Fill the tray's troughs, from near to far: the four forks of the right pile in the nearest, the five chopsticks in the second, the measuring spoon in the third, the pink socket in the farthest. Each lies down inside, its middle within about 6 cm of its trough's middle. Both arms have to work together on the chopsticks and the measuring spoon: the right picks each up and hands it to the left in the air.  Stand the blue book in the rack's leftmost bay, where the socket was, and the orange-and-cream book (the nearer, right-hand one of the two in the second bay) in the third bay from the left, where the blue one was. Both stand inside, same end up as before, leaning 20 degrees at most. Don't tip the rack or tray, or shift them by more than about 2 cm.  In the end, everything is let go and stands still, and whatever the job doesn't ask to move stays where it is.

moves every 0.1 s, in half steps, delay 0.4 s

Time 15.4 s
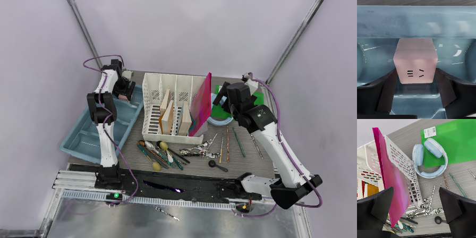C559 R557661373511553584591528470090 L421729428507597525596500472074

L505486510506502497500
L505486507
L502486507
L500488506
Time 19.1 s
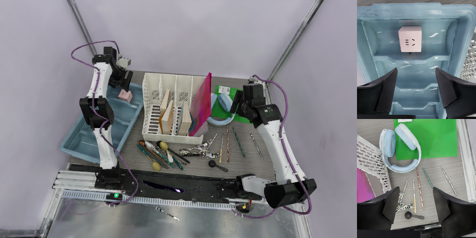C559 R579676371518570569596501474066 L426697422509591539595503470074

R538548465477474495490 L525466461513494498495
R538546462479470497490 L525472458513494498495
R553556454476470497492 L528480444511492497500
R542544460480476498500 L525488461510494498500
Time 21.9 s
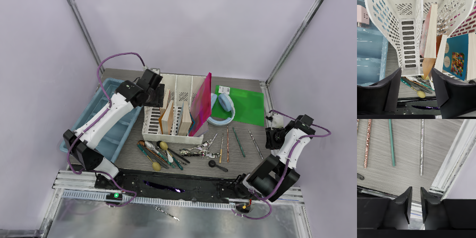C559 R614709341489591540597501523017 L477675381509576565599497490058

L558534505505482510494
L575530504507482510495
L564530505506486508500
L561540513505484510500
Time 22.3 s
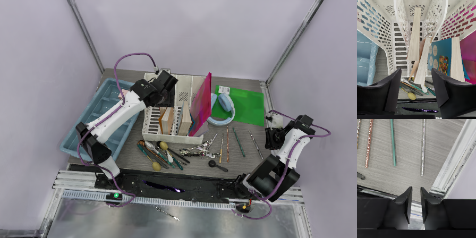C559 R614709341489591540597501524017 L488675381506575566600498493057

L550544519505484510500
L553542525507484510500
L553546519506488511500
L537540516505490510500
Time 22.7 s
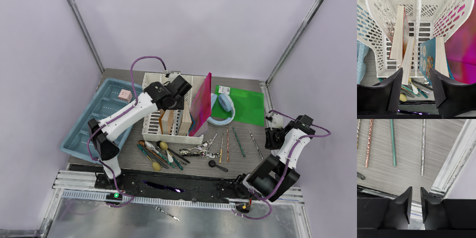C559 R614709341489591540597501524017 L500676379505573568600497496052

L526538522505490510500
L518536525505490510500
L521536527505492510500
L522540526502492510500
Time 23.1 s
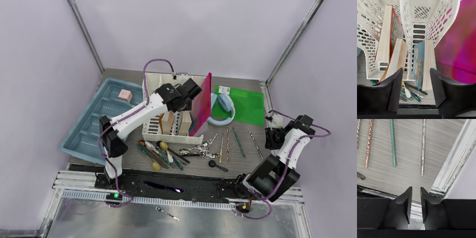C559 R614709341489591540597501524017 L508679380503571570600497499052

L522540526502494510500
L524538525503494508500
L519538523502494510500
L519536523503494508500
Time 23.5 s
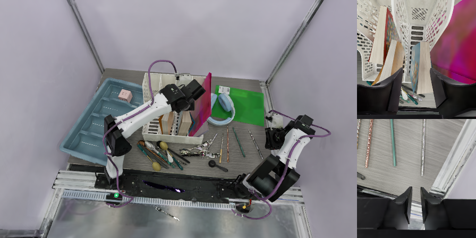C559 R614709341489591540597501524017 L509681382501571571600498501052

L518534522503494508500
L512534517502494510500
L510530515503494508500
L509528517503494508500
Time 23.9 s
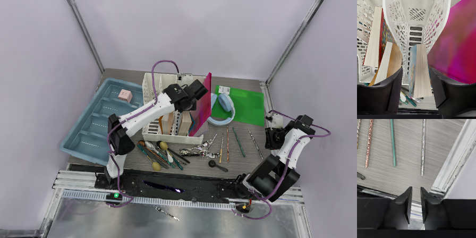C559 R614709341489591540597501524017 L512682383501571571600498501052

L506530514502496510500
L506530514502496510500
L506528511502496510500
L506520508503496506500
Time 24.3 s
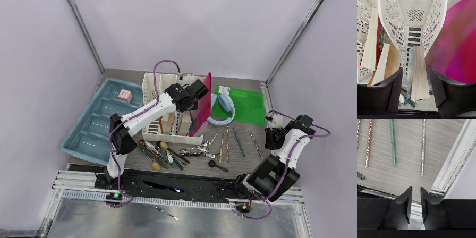C559 R614709341489591540597501524017 L512682384501571571600498501052

L502504504
L500494503
L499492501
L499494501
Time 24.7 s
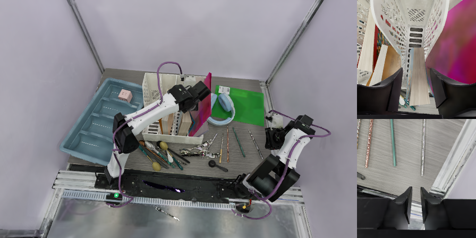C559 R614709341489591540597501524017 L513687385496571571600503503052

L499494499
L499494499
L497496497
L497496497
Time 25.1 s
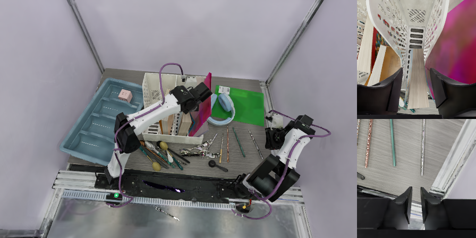C559 R614709341489591540597501523017 L513687386496570572600502504052

L496496499
L496496499
L494510503
L496524507499502499500
L495536506
L499540504
L499538504
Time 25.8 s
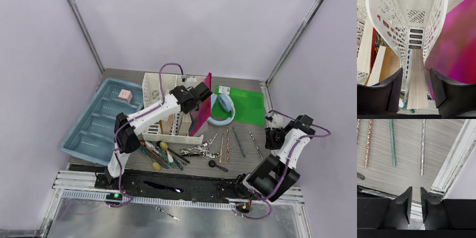C559 R614709341489591540597501523017 L514687386496569572600502504052

L500532506
L499528504
L499526504
L496528504
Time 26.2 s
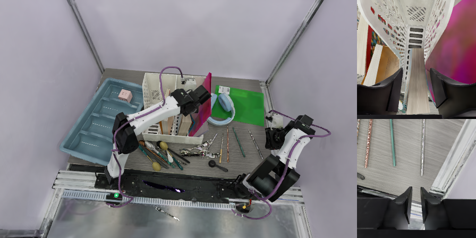C559 R614709341489591540597501523017 L514692386496569572600502504052

L496530504
L496532504
L497532506
L497524506
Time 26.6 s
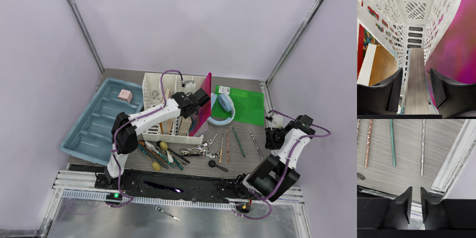C559 R614709341489591540597501523017 L514696386496569572600501504052

L497514506
L497510506
L496510504
L493510505496504504500
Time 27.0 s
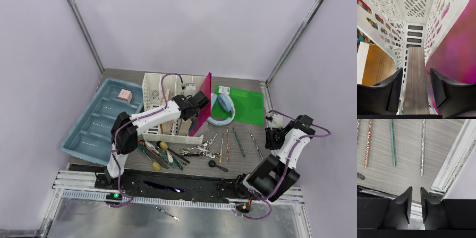C559 R614709341489591540597501523017 L514700386497569572600501504052

L486510503496504504482
L480510504496502504482
L477510501494502503487
L473510500494502503484
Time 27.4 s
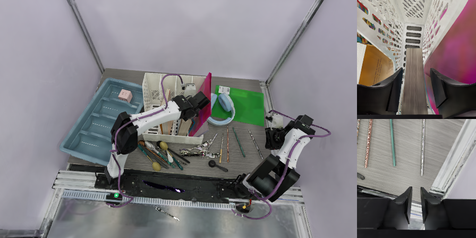C559 R614709341489591540597501523017 L515700386497569573600500504052

L473510500494504503485
L476510500496504502488
L483510501496504502471
L486510501494504503471
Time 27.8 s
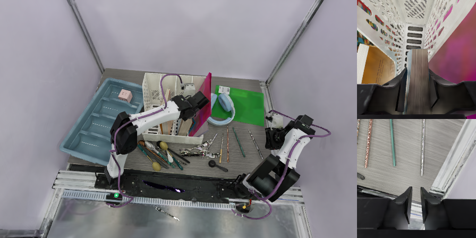C559 R614709341489591540597501523017 L513700387497568573600501504032

L489510500496504504471
L489510500495504506490
L489510500495504506490
L489510500495504506490
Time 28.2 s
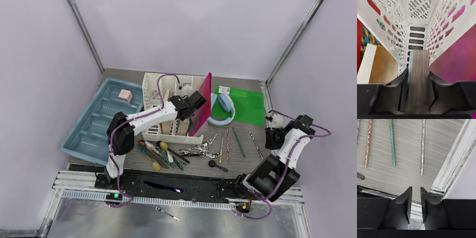C559 R614709341489591540597501523017 L511700387497568573600499504030

L489510500496504504490
L490510499496502504490
L490510499
L491510498
L491510498
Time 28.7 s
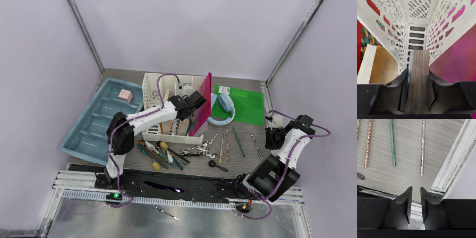C559 R614709341489591540597501523017 L511700387498569573600500503030

L491510498
L493510499
L493510499
L493508499
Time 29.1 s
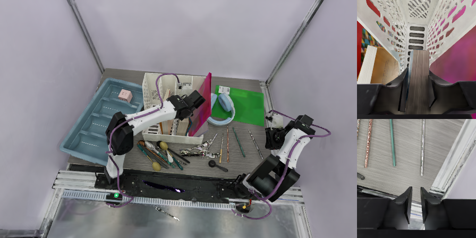C559 R614709341489591540597501523017 L511700387499569572600500502030

L493508499
L493508499
L493508499
L493508499
L496508499
L496508499
L497506500
L497506500
L497506500
L497506500
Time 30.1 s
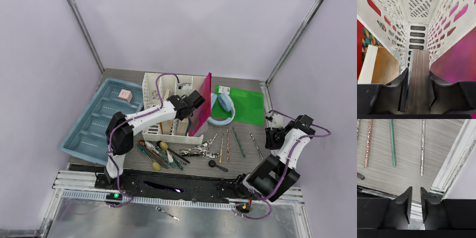C559 R614709341489591540597501523017 L510700387498570572600500502030

L497506500
L497506500
L499506499
L499506499
L499506499
L499506499
L499474501
L500444506499502501490
L500398508499504501490
L513352515504508496490
L530358512509510487490
L533338506512512484490
L528338499509512484490
L527354473508514486490
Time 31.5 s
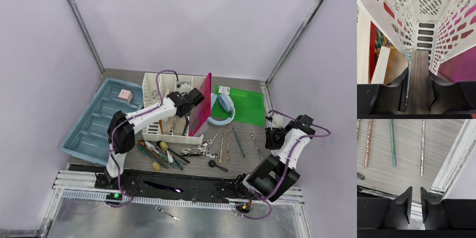C559 R614709341489591540597501523017 L506696388491573567600509504029

L522376444509516484490
L507420428504514490490
L509434410505516488490
L520424402513516477490
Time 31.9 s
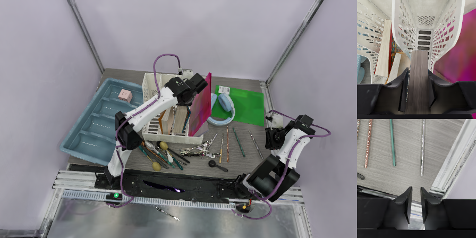C559 R614709341489591540597501523017 L509676391495571570600506501029

L517420393516516471490
L519410414519512468490
L525410425521508462490
L530422427520506464490
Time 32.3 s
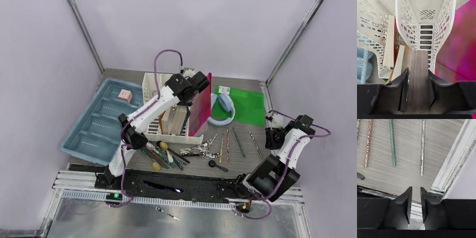C559 R614709341489591540597501523017 L507678381492576565599515495029

L525438414519506468490
L527436427519506468490
L522432423519506468490
L515430422517504467490
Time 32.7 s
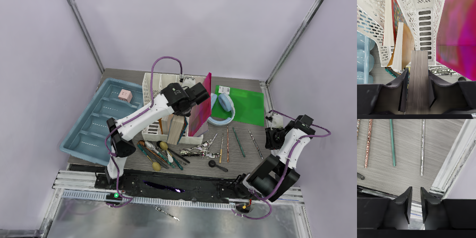C559 R614709341489591540597501523017 L505674368497576565598514489029

L508434418517504470490
L479438431516500471490
L453438454514496470490
L447440478514492470490
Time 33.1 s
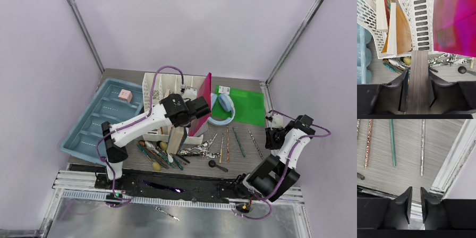C559 R614709341489591540597501523017 L506674356501575566598513484029

L438438497516488471490
L437440507516488471490
L430452511515486473490
L448454512513490474490
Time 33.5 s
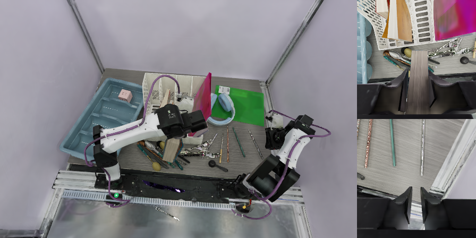C559 R614709341489591540597501523017 L499673345502575566597513482029

L449452510515490473490
L449452510516492474490
L437458512513492477490
L454456512515494478490
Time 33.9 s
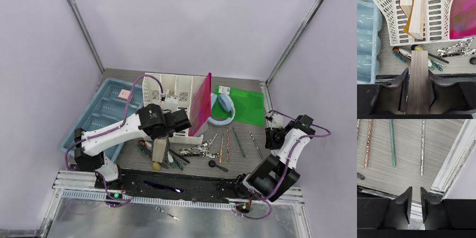C559 R614709341489591540597501523017 L485672346499574567599512488029

L457454526515496478490
L462460538513498480490
L475468539512498481490
L502466557513504477490
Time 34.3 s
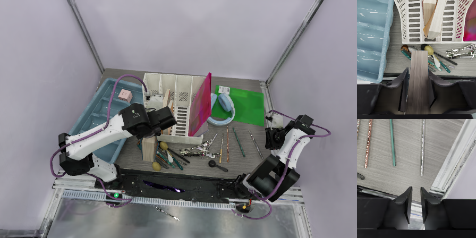C559 R614709341489591540597501523017 L472670347496574567599510495029

L537462572513510474490
L553464596515512473490
L557462580516512474490
L564460587517516475490
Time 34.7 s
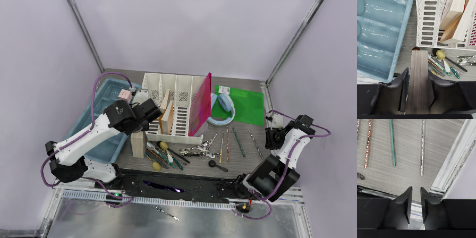C559 R614709341489591540597501523017 L461670351489573567599513502029

L566452591519516474490
L561448608520514472490
L560442600523512472490
L566434602527514471490
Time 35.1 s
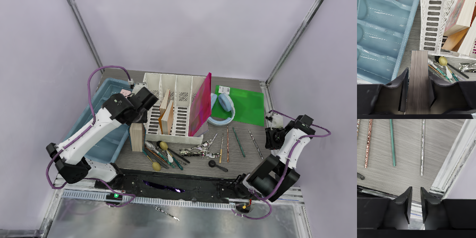C559 R614709341489591540597501523017 L461672361489575565599513502029

L568428604530514471490
L564426608530512471490
L562428607530510471490
L558426581531512472490
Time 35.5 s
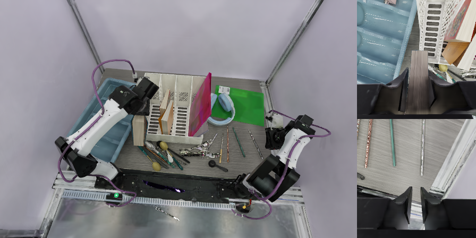C559 R614709341489591540597501523017 L461676371488578561599514501029

L556430569531512472490
L556434560533512473490
L555438562532510475490
L553442563532508475490
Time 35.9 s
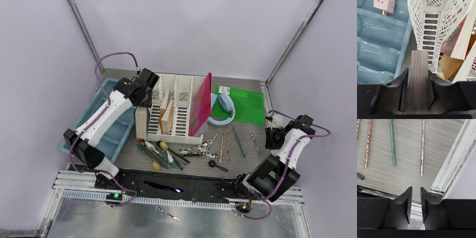C559 R614709341489591540597501523017 L463677382489579561599512501029

L553444560529508475490
L553442557529508475490
L552440556530508476490
L553442560530508476490
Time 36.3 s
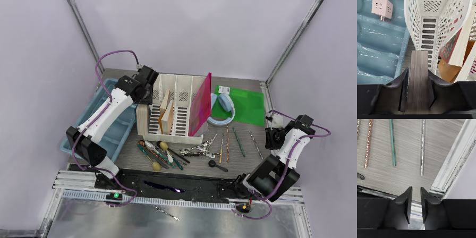C559 R614709341489591540597501523017 L463678386491578561599512500029

L553446563530506476490
L552446562530506476490
L552446559530506476490
L553446557530506476490
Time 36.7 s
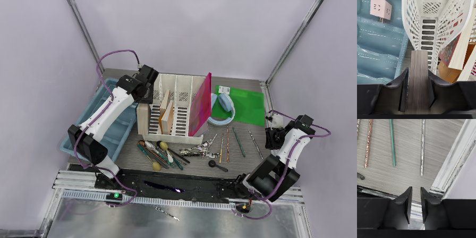C559 R614709341489591540597501523017 L464678387492579561599511499029

L553448555529504475490
L553448552527504476490
L553448552527504476490
L551450550527504476490
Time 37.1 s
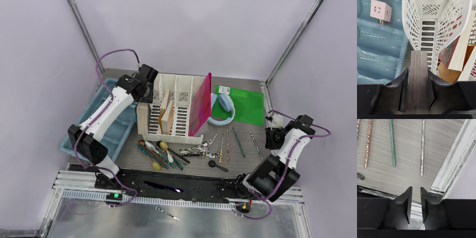C559 R614709341489591540597501523017 L463678388492578562599511498029

L547452543526504478490
L541454535525504479490
L534456528522502482490
L521460522519500488490
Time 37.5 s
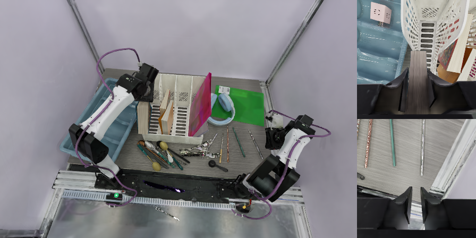C559 R614709341489591540597501523017 L465677390493577563599510498029

L507472510511500494490
L501486499
L495494493
L494496492
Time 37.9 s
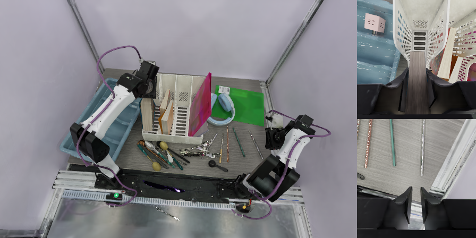C559 R614709341489591540597501523017 L470674395501572569600502497029

L493496493
L491496492
L493496493
L493496493
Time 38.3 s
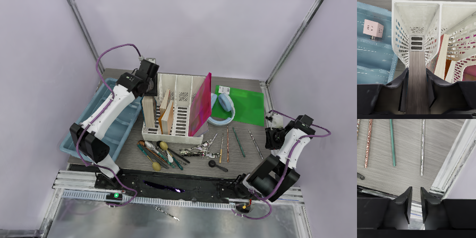C559 R614709341489591540597501523017 L471672396502571571600500497029

L493498493
L493496493
L494498495
L496500499
L497504500
L499504501
L499504501
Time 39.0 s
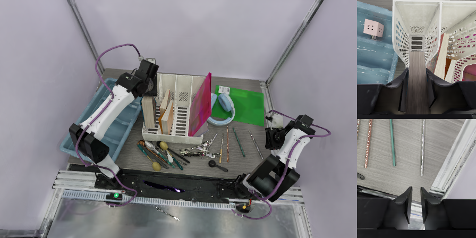C559 R614709341489591540597501523017 L470672395502571571600500497029

L499504501
L500504503
L500504503
L501504501
L501504501
L501504501
L499526504
L496548507
L496576507
L496590507
L499588510
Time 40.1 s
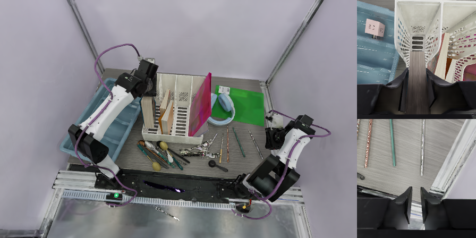C559 R614709341489591540597501523017 L470671395501570571600501497029

L502574513508500494490
L503562517511500494490
L502536515511500494490
L503528517510500493490
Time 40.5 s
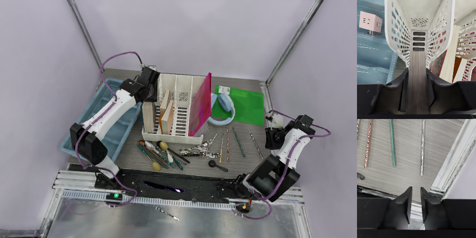C559 R614709341489591540597501523017 L469685393499574568600504497029

L502524515508500494490
L499530513507500495490
L498532509
L496526507
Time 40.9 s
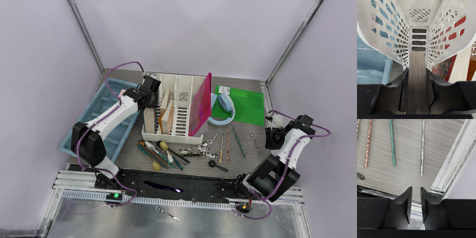C559 R614709341489591540597501523017 L470694394500573569600503497029

L496518502
L494516495
L492518488
L492518482
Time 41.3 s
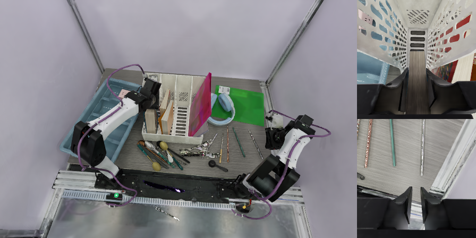C559 R614709341489591540597501523017 L470698395501572570600502497029

L494520480
L495520485
L492520488
L494520489
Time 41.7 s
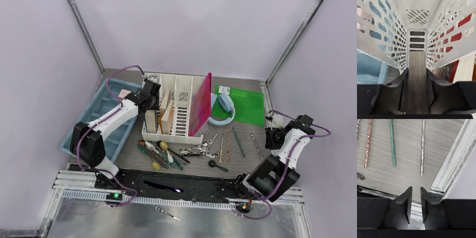C559 R614709341489591540597501523017 L470698395502570571600501497029

L494520489
L494520489
L494520489
L495520490
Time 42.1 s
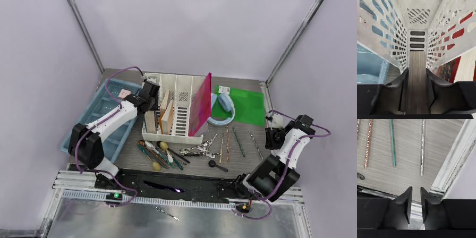C559 R614709341489591540597501523017 L470698394502570572600500497029

L495518493
L495518493
L495518493494500503490
L497518494494500503490
L497518494494500503490
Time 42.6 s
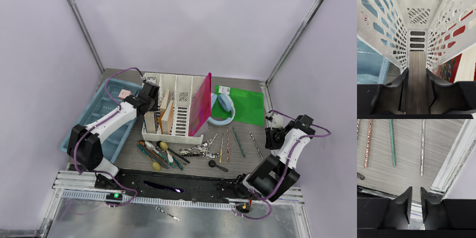C559 R614709341489591540597501523017 L469698394502569573600500497029

L497516494494500503490
L497516494494500503490
L497516494494500503490
L496516496494500503490
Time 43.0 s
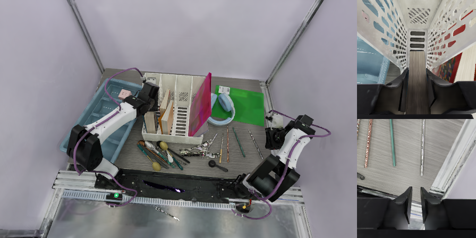C559 R614709341489591540597501523017 L469698393502568573600500498029

L497516494494500503490
L498516496494500503490
L500514494494502503490
L498514496494502503490
L498514496494502503490
L498514496494502503490
L498514496494502503490
L498514496
L498514496494502503517
L498514496494502503517
L498514496494502503517
hold
L503486503
L503486503
L503486503
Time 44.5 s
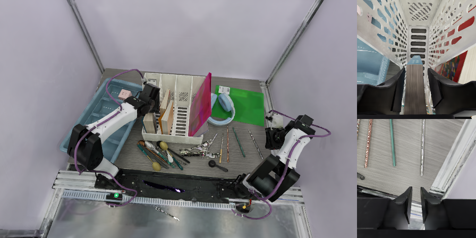C559 R614709341489591540597501523017 L469702392500571571600502498046

L504452496
L502418489
L506378467504506496500
L511340456510512493500
L513362463514512491500
L511382444515518490500
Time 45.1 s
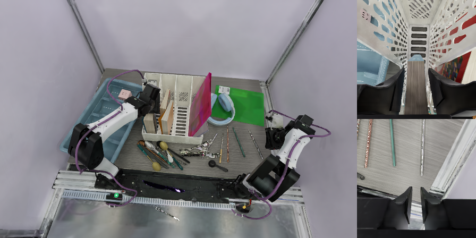C559 R614709341489591540597501523017 L468702391499573569600504498046

L510408433515524490500
L512418419515532492500
L516430433514530491500
L517446429515532492500
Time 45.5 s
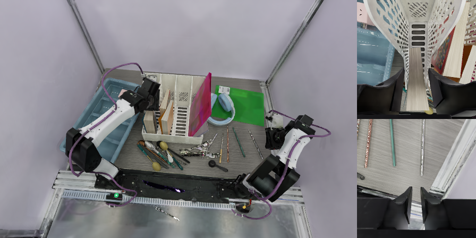C559 R614709341489591540597501523017 L469687386502572570600503494046

L520458426514534494500
L525466417514538494500
L547476443514526491500
L560488474514512491500
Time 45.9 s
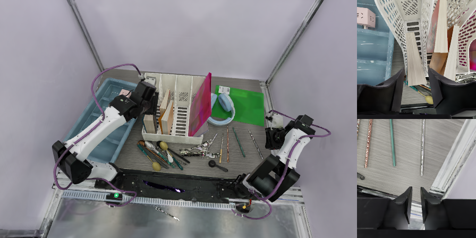C559 R614709341489591540597501523017 L470678376512568572598501482046

L566504499510502493500
L563508515511494491500
L545492520512492487500
L538480521515490484500
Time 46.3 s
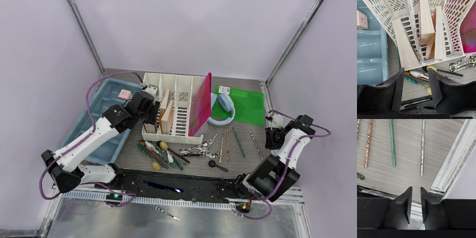C559 R614709341489591540597501523017 L475678364523566571594503466046

L536476523513490482500
L539478523512490484500
L538482521511492485500
L535478518511492485500
